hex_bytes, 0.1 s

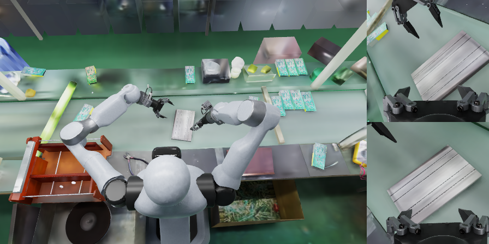R 86 1164 609, -41 89 20, 68 15 72, 89. L -73 1124 687, 69 73 5, -51 53 -68, 90. Camera 1247, 1 88 48, 100 -1 0

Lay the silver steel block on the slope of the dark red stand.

80A7E788380F8118190087E18158517CB810865000
